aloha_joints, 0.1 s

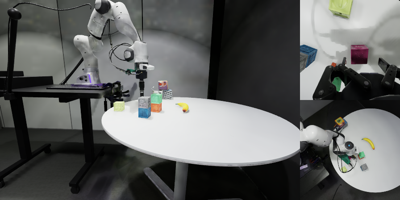R joints -25 37 -6 -123 10 158 -46, 471 -289 82, 0 1 -100, -13 99 1, 84. Camera 582 -1221 245, -6 98 -20, 100 6 0
[-0.428, 0.644, -0.107, -2.150, 0.183, 2.764, -0.806, 1.00]

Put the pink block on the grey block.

[-0.431, 0.677, -0.103, -2.125, 0.168, 2.770, -0.827, 1.00]
